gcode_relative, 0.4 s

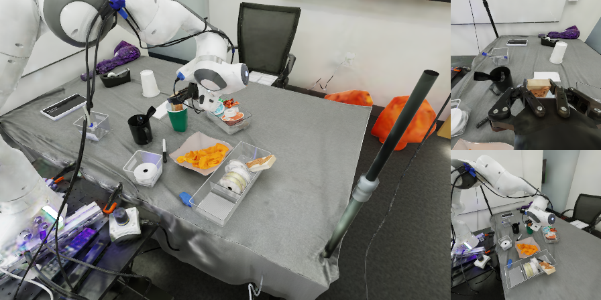R 582 -75 163, -1 88 -48, 100 -1 -3, 52. Camera -128 -672 717, 65 34 -68, 46 -89 0

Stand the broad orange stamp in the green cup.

G91 G1 X-0.4 Y0.1 Z-11.8 A0.0 B0.0 C0.0 S12.2
